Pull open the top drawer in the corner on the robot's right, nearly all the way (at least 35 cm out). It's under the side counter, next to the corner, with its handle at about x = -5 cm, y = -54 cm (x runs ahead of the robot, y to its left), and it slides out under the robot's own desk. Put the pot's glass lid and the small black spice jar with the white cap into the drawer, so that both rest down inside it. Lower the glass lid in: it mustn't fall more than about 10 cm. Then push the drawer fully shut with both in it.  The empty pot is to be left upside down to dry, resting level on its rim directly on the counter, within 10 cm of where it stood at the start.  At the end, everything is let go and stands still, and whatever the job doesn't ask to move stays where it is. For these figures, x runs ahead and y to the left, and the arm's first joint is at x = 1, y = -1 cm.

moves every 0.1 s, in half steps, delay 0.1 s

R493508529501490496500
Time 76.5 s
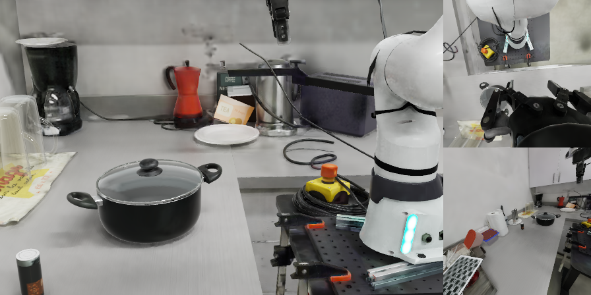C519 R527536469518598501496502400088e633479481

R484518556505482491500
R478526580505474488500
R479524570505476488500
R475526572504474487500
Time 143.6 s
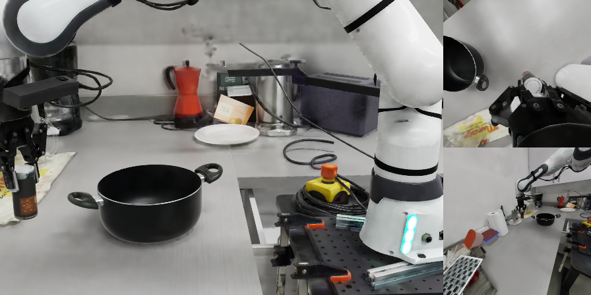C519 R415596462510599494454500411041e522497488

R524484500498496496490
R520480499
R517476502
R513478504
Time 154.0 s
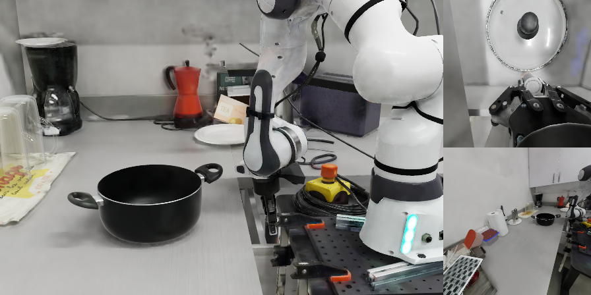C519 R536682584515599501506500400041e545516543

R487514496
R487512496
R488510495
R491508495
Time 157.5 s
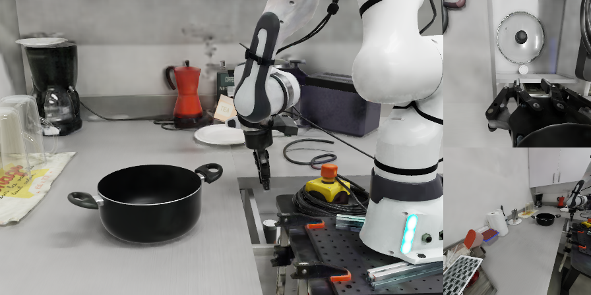C519 R530648582516599497506496400060e556489528

R505488483
R502488489
R501490493
R500494497
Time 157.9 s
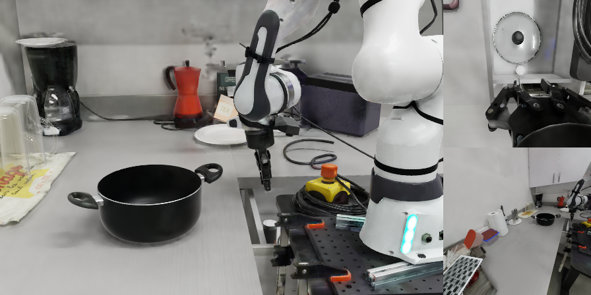C519 R531647580516599496505495400060e557488528

hold
hold
R499504501
R499504501
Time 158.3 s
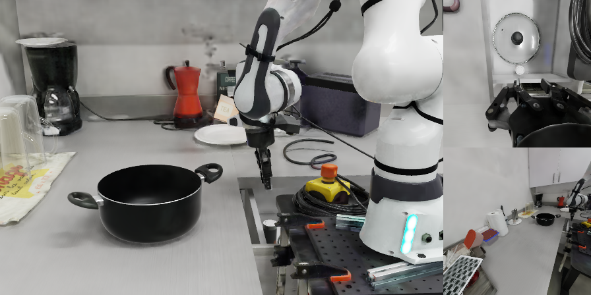C519 R531646579516599496505495400060e557487527

R499504501
R499504501
R499504501
R499504501
R499504501
R489498474499506499460
R478492447499512499460
R469486422497518497460
R470482429499516499460
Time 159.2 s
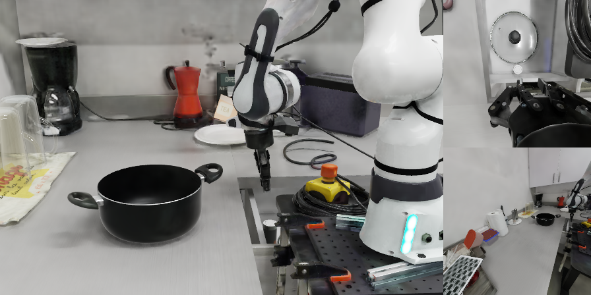C519 R530647576516599494502493400040e556487526

R474478422500518497465
R482476416500520497475
R485478407498520496485
R490480423500516497495
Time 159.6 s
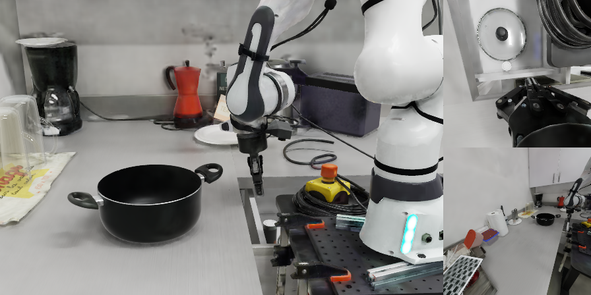C519 R525646564516598491495492401002e555485522

R495486422500516497500
R502492418501516499500
R505498409501516499500
R503498426503514500500
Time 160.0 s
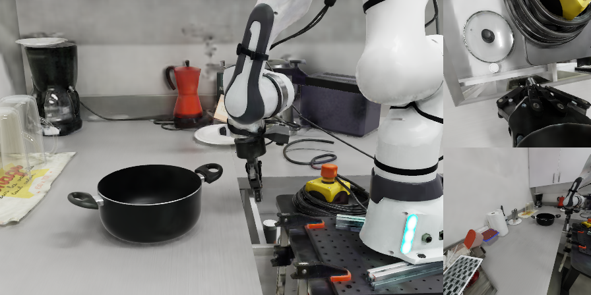C519 R524646552517598487488489401000e554483518

R500498424503514500500
R500500421504514501500
R499500412504514501500
R500498426504512501500
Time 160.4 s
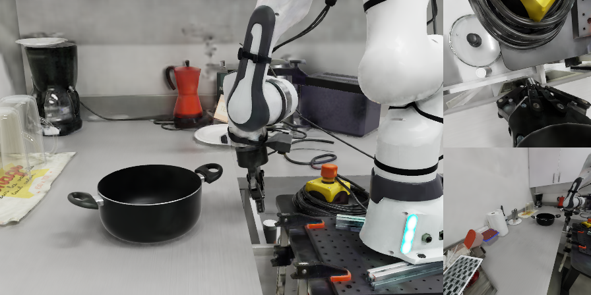C519 R525647540518597485483488402000e553482515

R500500424503514503500
R498502422503514503500
R501504414503516500500
R499502431503512500500
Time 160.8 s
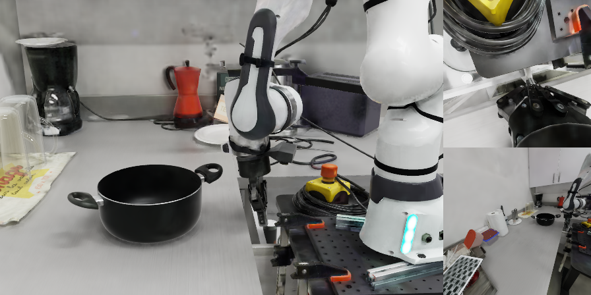C519 R526649527518597483478488403000e551481513

R501526446504510501500
R504550460504510501500
R505550477504508501500
R508570486504506501500
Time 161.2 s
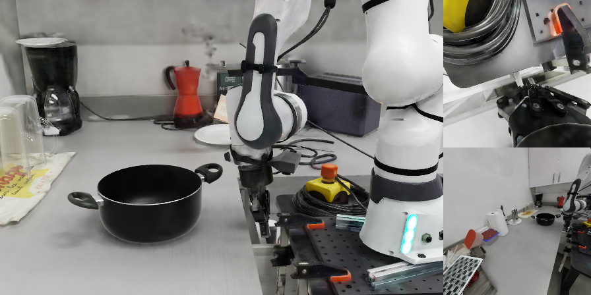C519 R526652518517597483475488404000e548483512

R507586495504506501500
R505570507504504501500
R499552518504504498500
R493532526506504500500
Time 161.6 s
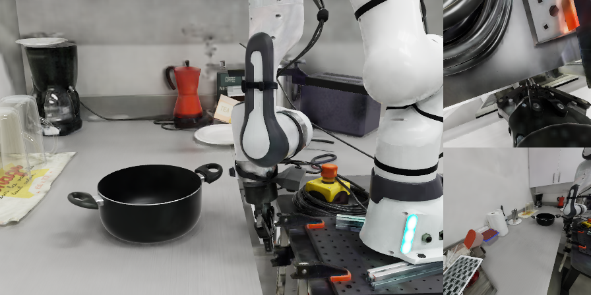C519 R529660516517597482474487404000e542489516

R487518532507502501500
R489510533507502501500
R491508533507502501500
R493508537507502501500
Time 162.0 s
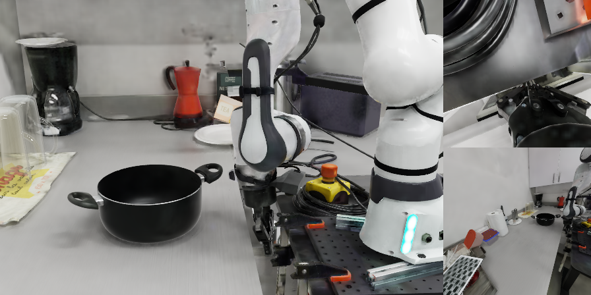C519 R528662518517597483472488405000e540492518

R495506541508500500500
R494506551508500500500
R493506567508500500500
R491506584501500501500
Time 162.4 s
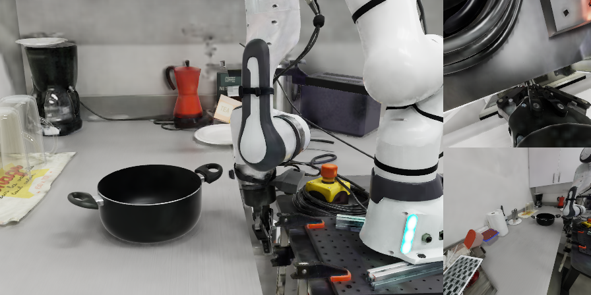C519 R528662520516597484472489405000e540492518

R491506598494500500500
R489508615494496503500
R488510625495492506500
R488512634503486508500
